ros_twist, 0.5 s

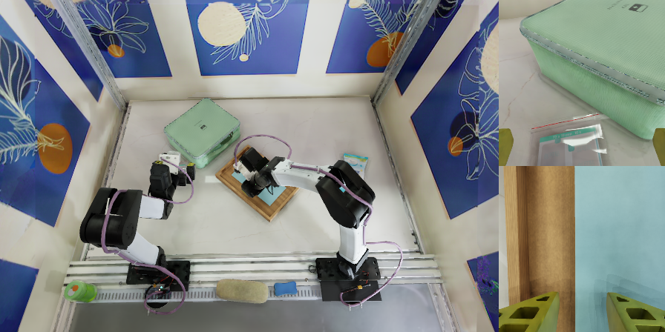R 297 0 35, 25 28 -93, 73 -68 -1, 30. L 378 277 79, 91 -4 -41, -8 -99 -9, 93. Camera -152 -2 965, 50 1 -86, -2 -100 -2

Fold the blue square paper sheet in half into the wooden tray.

right_twist: {linear: {x: -0.046, y: -0.049, z: 0.155}, angular: {x: 0.01, y: -0.01, z: 0.00}}
right_gripper: {position: 0.030}
left_twist: {linear: {x: 0.000, y: 0.000, z: 0.000}, angular: {x: 0.00, y: 0.00, z: 0.00}}
left_gripper: {position: 0.093}
